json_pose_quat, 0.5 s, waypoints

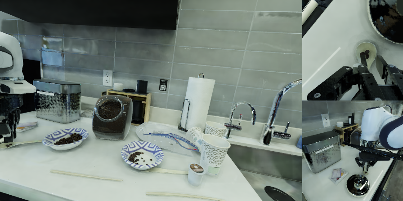R 344 339 35, -1 1 -100, 42 91 0, 24. Camera 267 -280 301, 84 51 -18, 54 -84 11
{"arm": {"position": [0.344, 0.339, 0.035], "rotation": [0.005, -0.213, -0.977, -0.002], "gripper": 0.024}}

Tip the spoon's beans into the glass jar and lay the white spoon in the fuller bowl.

{"arm": {"position": [0.345, 0.337, 0.037], "rotation": [0.008, -0.214, -0.977, -0.002]}}
